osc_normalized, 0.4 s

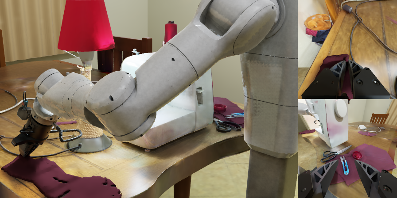R 273 -412 111, 62 64 -45, 72 -70 0, 46. L 561 398 24, 55 14 -82, 24 -97 0, 11. Camera -395 863 498, 66 -69 -29, -72 -69 0

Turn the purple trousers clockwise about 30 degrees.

[0.000, 0.000, 0.000, 0.000, 0.000, 0.000, -0.03, -0.004, -0.002, -0.006, 0.000, 0.000, 0.000, 1.00]
